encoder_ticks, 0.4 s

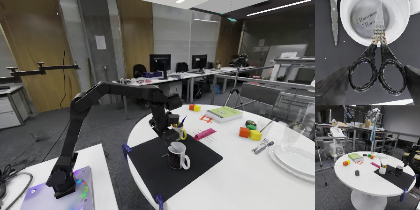R joints -9 116 103 -66 2 -7, 427 -73 160, 18 -6 -98, -4 -100 5, 49. Camera 171 -495 537, 43 83 -37, 88 -47 -3
1947,3372,3217,1299,2069,1966,49

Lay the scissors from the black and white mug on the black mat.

1951,3121,2956,1479,2048,2024,43
